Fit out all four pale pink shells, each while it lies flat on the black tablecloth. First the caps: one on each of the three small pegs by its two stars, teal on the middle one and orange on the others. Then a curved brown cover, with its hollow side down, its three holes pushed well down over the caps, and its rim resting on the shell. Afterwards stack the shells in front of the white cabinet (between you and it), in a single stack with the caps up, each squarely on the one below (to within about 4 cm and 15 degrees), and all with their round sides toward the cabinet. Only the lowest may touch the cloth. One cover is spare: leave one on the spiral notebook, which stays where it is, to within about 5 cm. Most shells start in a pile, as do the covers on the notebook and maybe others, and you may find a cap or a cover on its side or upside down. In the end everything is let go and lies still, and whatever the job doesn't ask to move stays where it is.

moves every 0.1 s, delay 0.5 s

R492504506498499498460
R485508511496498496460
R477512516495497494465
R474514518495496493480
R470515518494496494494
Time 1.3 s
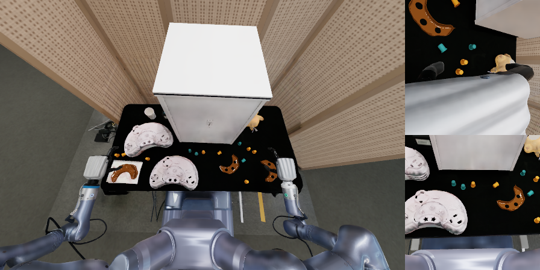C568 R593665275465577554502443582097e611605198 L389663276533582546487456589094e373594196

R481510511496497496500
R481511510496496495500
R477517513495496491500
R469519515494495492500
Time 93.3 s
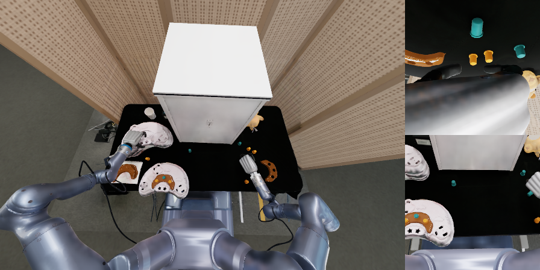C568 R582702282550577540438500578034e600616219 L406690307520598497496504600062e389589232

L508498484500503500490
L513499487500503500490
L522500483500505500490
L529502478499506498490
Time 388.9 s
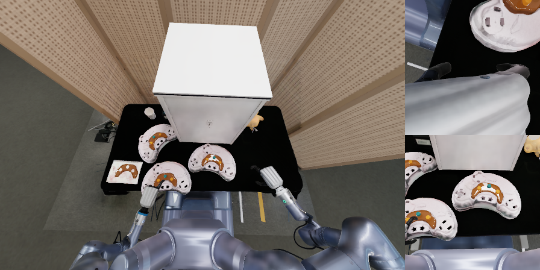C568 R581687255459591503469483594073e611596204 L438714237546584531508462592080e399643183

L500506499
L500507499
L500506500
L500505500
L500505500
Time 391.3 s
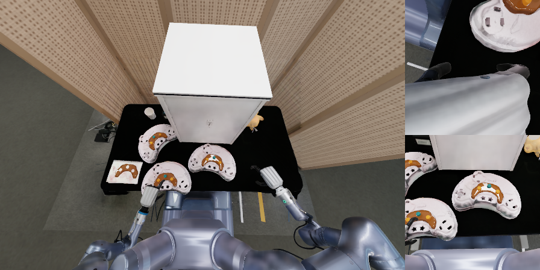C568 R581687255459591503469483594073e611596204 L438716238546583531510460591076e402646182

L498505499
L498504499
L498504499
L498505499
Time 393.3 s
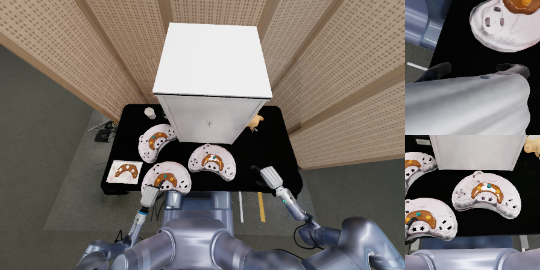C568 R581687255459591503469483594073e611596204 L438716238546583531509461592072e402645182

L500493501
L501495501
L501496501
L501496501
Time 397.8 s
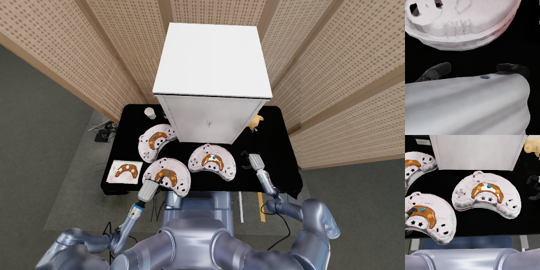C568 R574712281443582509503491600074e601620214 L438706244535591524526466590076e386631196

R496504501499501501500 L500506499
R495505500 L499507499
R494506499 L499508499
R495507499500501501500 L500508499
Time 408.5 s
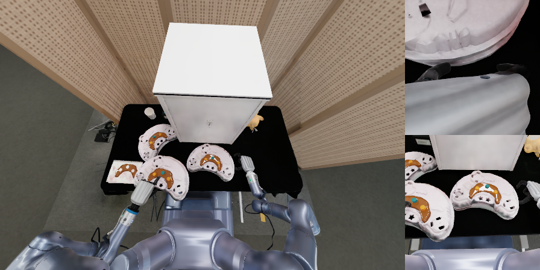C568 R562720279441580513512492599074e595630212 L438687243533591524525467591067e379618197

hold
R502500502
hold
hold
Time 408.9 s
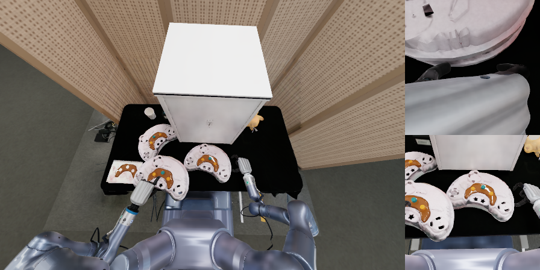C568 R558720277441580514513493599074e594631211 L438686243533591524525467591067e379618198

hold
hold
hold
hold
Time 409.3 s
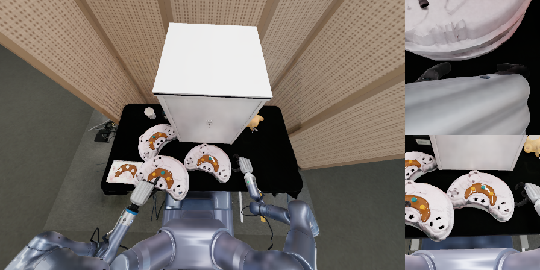C568 R560720277443581513513493599074e595630211 L438686243533591524525467591067e379618198

hold
R498500500498495506500
R496501500496489511500
R497503499496486509500
R494504498496486509500
R493504498496489507500
R491504498496492505500
R491503498498496503500
R492502497
R489501497
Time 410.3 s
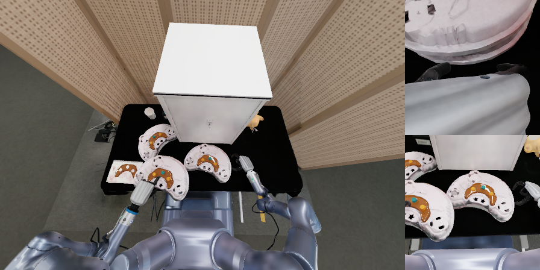C568 R558719278429570501501499600074e595628215 L438686243533591524525467591067e379618198

R488500498
R484500498
R480501497
R500500500500500500500
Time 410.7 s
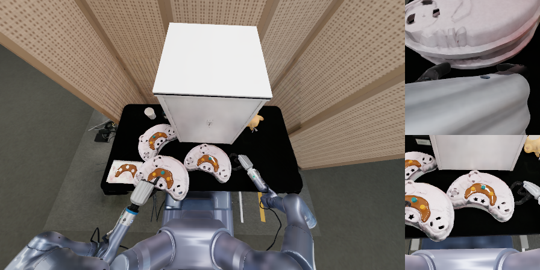C568 R556720278424565493492502600074e592629217 L438686243533591524525467591067e379618198

R500500500500500500500
R504502500501500497500
R497501498
R499501499
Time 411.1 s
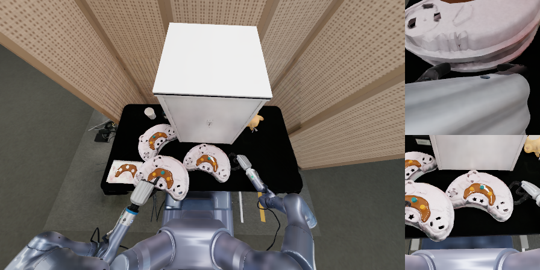C568 R553720278425566494493501600074e592629217 L438686243533591524525467591067e379618198

R499501498
R497503497
R496505496498499501500
R496504497
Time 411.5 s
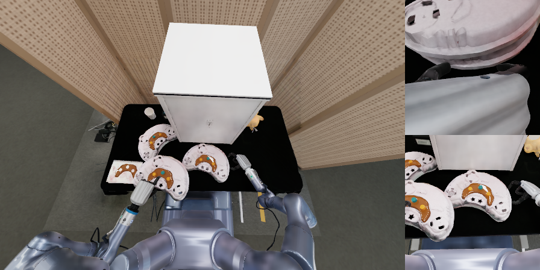C568 R553720279426566494493501600074e592629218 L438686243533591524525467591067e379618198

R496502498
R493500498
R492500499
R491500498
R490500498
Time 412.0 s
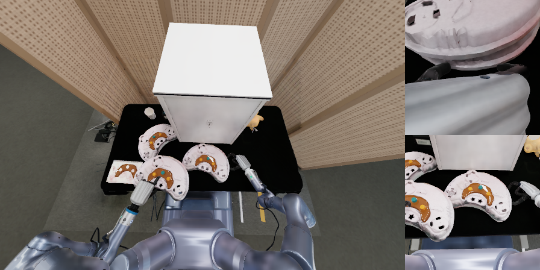C568 R552721278425566493493502600074e592629217 L438686243533591524525467591067e379618198

R490501497
R490501497
R489501496
R488501496
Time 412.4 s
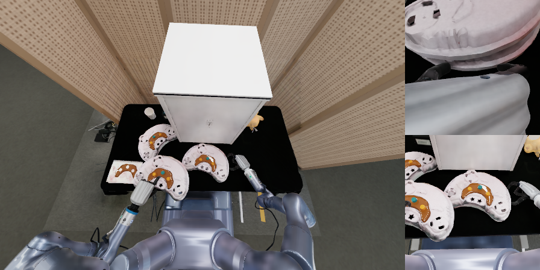C568 R551720278425566493493502600074e592629218 L438686243533591524525467591067e379618198

R489501496
R489501496
R489501496
R489502496
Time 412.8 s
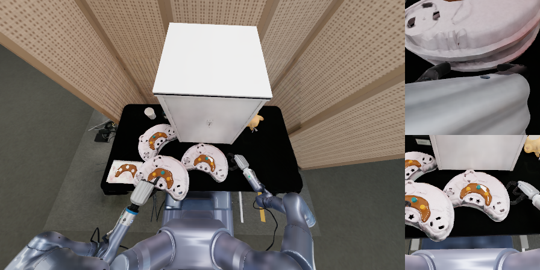C568 R549720278425566494493502600074e592629218 L438686243533591524525467591067e379618198

R489502495
R488502495
R487502495
R487502495
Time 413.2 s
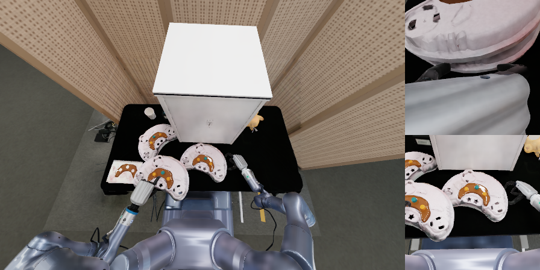C568 R547719278425566494493501600074e592629218 L438686243533591524525467591067e379618198

R489502495
R491503495
R493503495
R493503495
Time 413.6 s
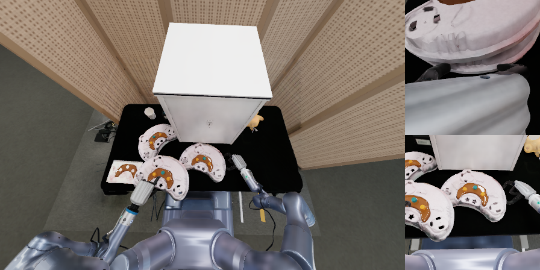C568 R545719279425566494493501600074e592629219 L438686243533591524525467591067e379618198

R493503495
R493503495
R493503495
R493503495
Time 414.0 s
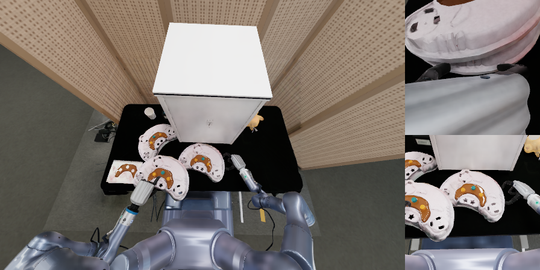C568 R544719279425566494493501600074e591629219 L438686243533591524525467591067e379618198

R493503495
R493503495
R493503495
R493503495
R493503495
R495504498499497501500
R496506501499495501500
R497506503499493499500
R498506503499493499500
R495504500500495499500
R491503497
R488502495
R487502494
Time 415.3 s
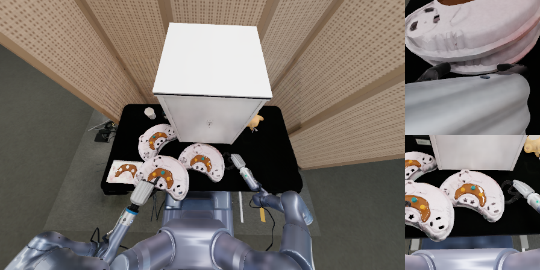C568 R543719280424565491490502599074e590629220 L438686243533591524525467591067e379618198

R487502493
R487502492
R487503492
R488503492
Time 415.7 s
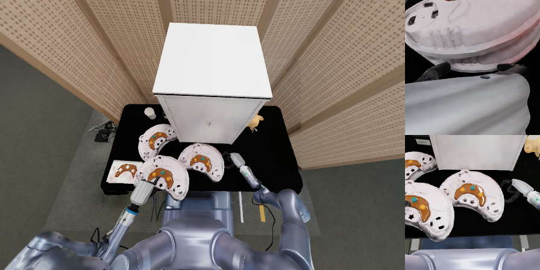C568 R543720281426566489486501599074e589629221 L438686243533591524525467591067e379618198

R487503492
R500500500500500500500
R500500500
R505501501
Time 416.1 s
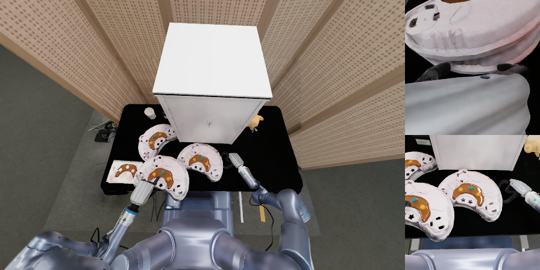C568 R540720281426566489486500599074e589629221 L438686243533591524525467591067e379618198

R503501499
R502501499
hold
hold
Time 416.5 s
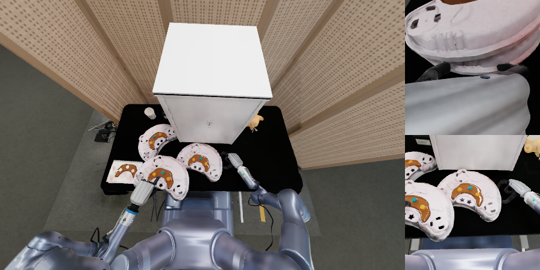C568 R540719280425566489486500599074e589629221 L438686243533591524525467591067e379618198

R501501501501497492500
R503501503503494484500
R502498507503495483500
R501500506502495483500
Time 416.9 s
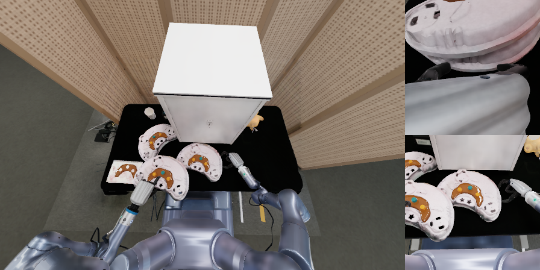C568 R541719281426566490486500599074e589629222 L438686243533591524525467591067e379618198

R499500505502495484500
R499501506503495484500
R496500503501497492500
R494499500
R496499498
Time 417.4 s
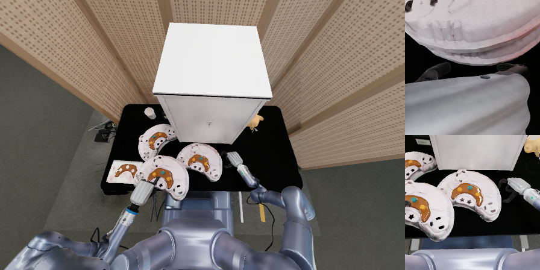C568 R542720282444582487478500598074e590625225 L438686243533591524525467591067e379618198

R495498497
R494497497
R493497497
R493498497
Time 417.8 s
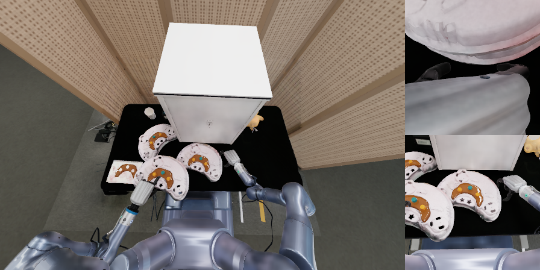C568 R541721283460591487473502596074e589622228 L438686243533591524525467591067e379618198

R493498496
R493498496
R493499496
R493499495
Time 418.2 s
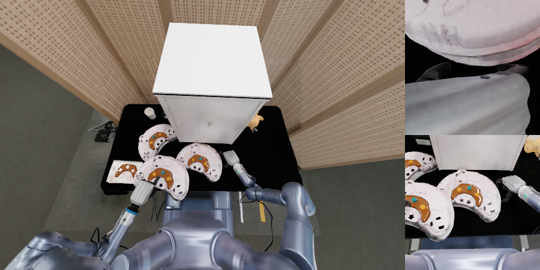C568 R540720282460591487473502596074e589622228 L438686243533591524525467591067e379618198

R492499495
R491499494
R491500494
R491500494
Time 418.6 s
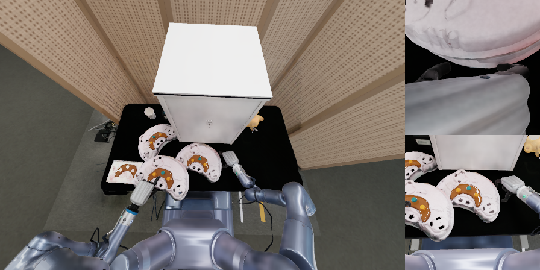C568 R539719282460591487473502596074e589622228 L438686243533591524525467591067e379618198

R491500493
R490500493
R490500493
R490500493
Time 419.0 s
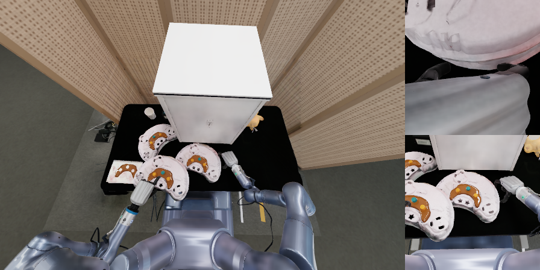C568 R537719281461591488473502596074e589622228 L438686243533591524525467591067e379618198

R490500493
R490500493
R490500493
R492500494
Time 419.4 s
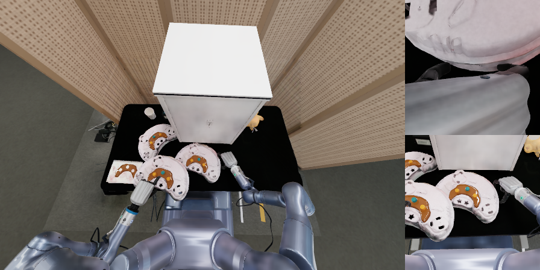C568 R536718280461591488474501596074e589622228 L438686243533591524525467591067e379618198

R494501496
R495501496
R496501496
R496501497
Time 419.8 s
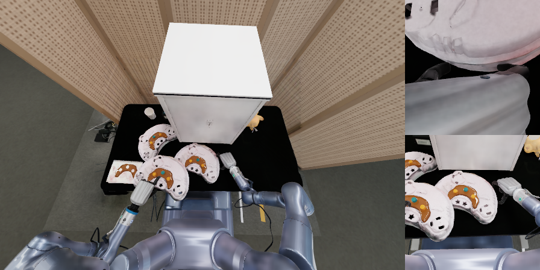C568 R534718278461591488474502596074e589622228 L438686243533591524525467591067e379618198

R496501497
R496501497
R496501497
R497501497
R498501498
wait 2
R497500498 L498500500
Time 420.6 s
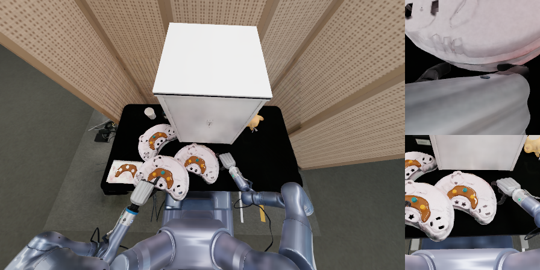C568 R533718278460591488473502596074e589623228 L438686243533591524525467591067e379618198

R495500497 L497500500
R495500496 L494500500
R497499498 L493500500
R498499498 L490500501
R499499499 L489499501
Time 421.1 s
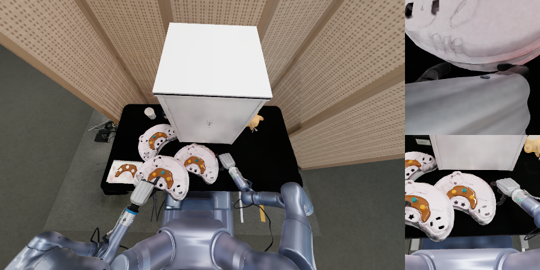C568 R532718277460591487473502596074e589623228 L438686243533591524525467591067e379618198

R505496502 L489499501
R513493505 L490499500
R513494506 L494500500
R512492506502502498500 L497500501
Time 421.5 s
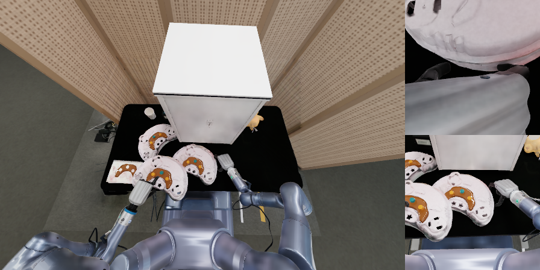C568 R530718275460591486472502596074e588623228 L435687243534591524525467591067e378617198

R510490504 L498499500
R512489506502503499500 L498499501
R512490506502502499500 L498499501
R511491505
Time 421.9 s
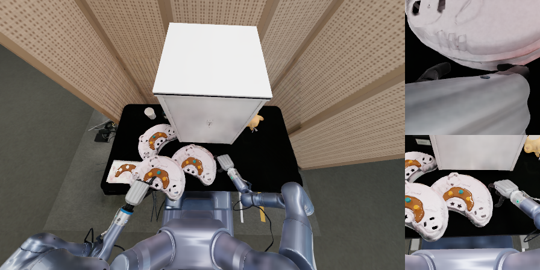C568 R530717274459590485471503596074e589622228 L431687243533591524525467591067e377615198

R510491505 L498500500
R510491505 L498500500
R510494506502503499500
R509497507502503499500
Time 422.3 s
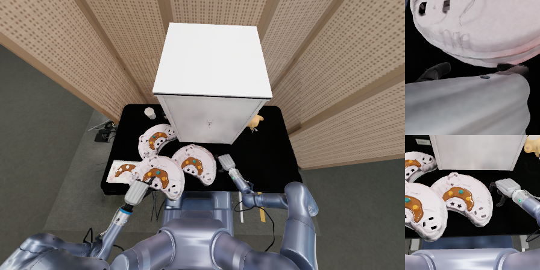C568 R531714274460590485471503596074e591620228 L431687243533591524525467591067e377615198

R508498506
R507498506
R507498506
R507498506
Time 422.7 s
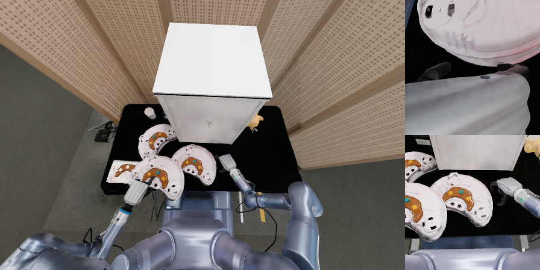C568 R532711273460590485471503596074e592617228 L430687243533591524525467591066e377614198

R506499505
R504499504
R502499502
hold
hold
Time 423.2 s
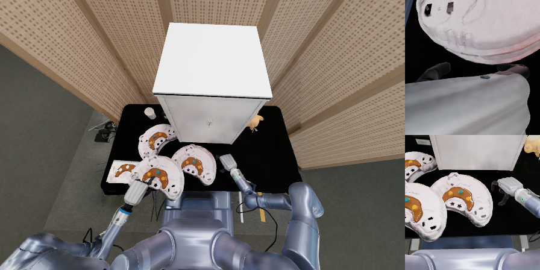C568 R533711274460590486472503596074e592617228 L430687243533591524525467591066e377614198

hold
R498487498501496498460 L498500500
R495474496503491497460 L496500500
R485471492505488496471 L493500501
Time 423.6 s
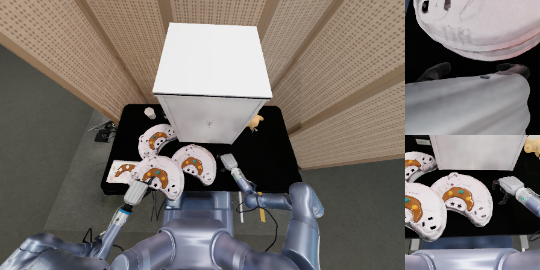C568 R534711275460591487473502596075e593617228 L430687243533591524525467591066e377614198

R478477486506486495486 L492500501
R481485487503489497500 L494500500
R480490488503490497500 L493500500
R474491485504488496500 L490500500
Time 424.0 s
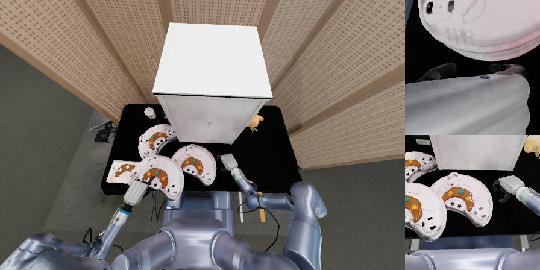C568 R533707274462592487470501595044e593615229 L430687243534591524525467591066e377614198

R473493484503489497500 L490500501
R472496485503489497500 L491500501
R469498483504488496500 L491500500
R469499483503489497500 L491500500
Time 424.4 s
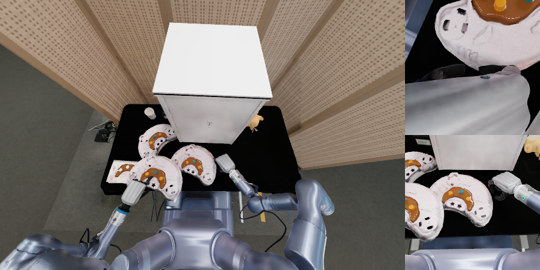C568 R527699270471595487454498589021e593609232 L427687243534591524525467591066e377613198

R470502484502490497500 L492500500
R468505485504489496500 L492500500
R468504485503489497500 L493500500
R469508487503489496500 L494500501
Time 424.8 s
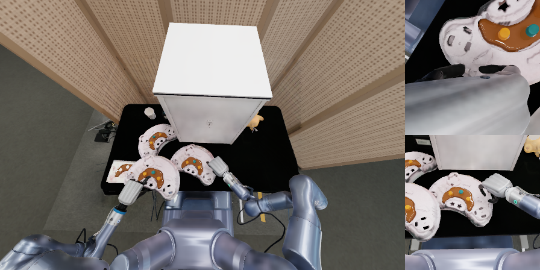C568 R516697264479597489440496580021e589610235 L423686243534591524525467591066e376612198

R467511489504488495500 L496500501
R468511488503489496500 L497500500
R472513493504490496500 L498500500
R476515496504491496500
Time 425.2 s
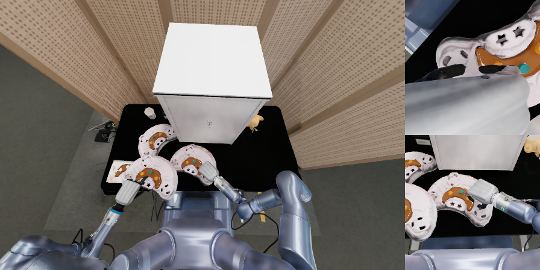C568 R504698258486599492428496569021e581614239 L420686243534591524525467591066e376611197

R479514496503492496500
R482511497502493497500
R487507497501495498500
R492508499
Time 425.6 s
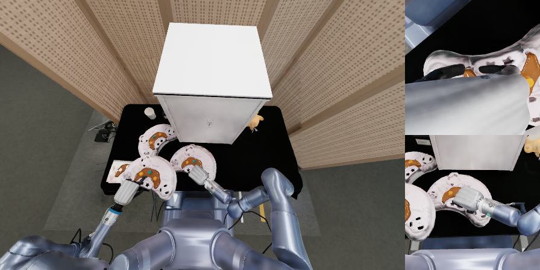C568 R492702255494600496418498557021e570617243 L419686243533591524525467591066e376611197

R495509500501498499500
R496508500
R495507499
R495507499
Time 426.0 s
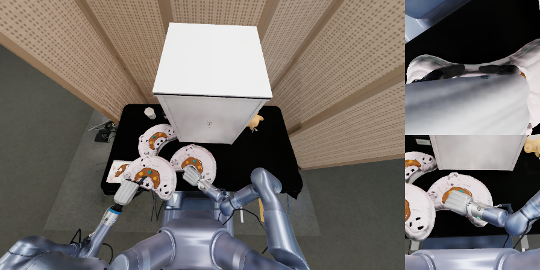C568 R485707254500600500413500549021e562620244 L419686243533591524525467591066e376611197

R495507499500498500500
R496507499
R497504499
R499502499
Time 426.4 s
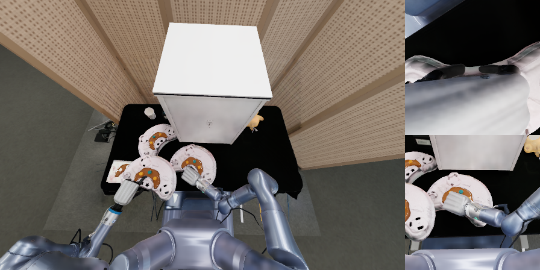C568 R483710255501600501412500547021e560622243 L418686243533591524525467591066e376611197

hold
hold
hold
hold
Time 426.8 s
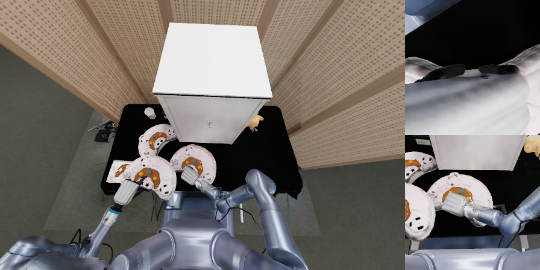C568 R482712256501600501411500546021e559623243 L418686243533591524525467591066e376611197

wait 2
R499500502
R498501504501499500500
R500500507
R501499507
R503497508
R503495510
R503494510
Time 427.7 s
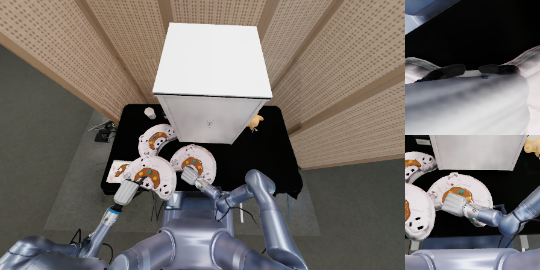C568 R482713256501600501411500545021e559623243 L418686243533591524525467591066e376611197

R502494508
R502494508
R502495508
R502496508
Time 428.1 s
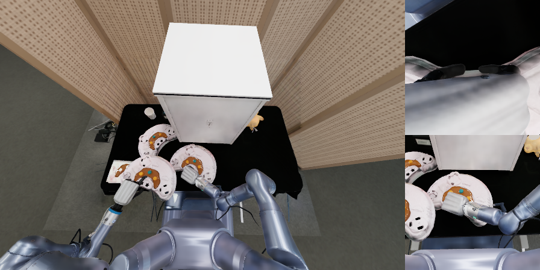C568 R482713257501600501410500545021e559622243 L418686243533591524525467591066e376611197

R502496508
R503496508
R503496508
R502497506
